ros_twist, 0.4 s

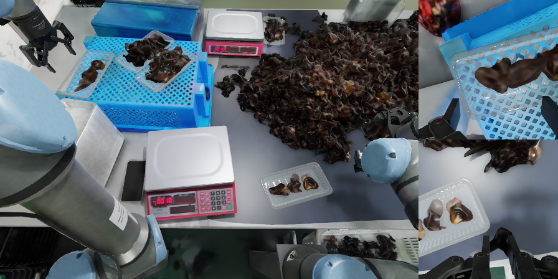R 288 -462 179, 0 0 -100, -10 -99 0, 21. L 611 493 278, 0 0 -100, 91 -41 0, 87. Camera 75 2 759, 46 0 -89, 1 -100 0

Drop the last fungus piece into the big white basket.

right_twist: {linear: {x: -0.184, y: -0.211, z: -0.060}, angular: {x: 0.00, y: 0.00, z: 0.00}}
right_gripper: {position: 0.000}
left_twist: {linear: {x: 0.000, y: 0.000, z: 0.000}, angular: {x: 0.00, y: 0.00, z: 0.00}}
left_gripper: {position: 0.087}
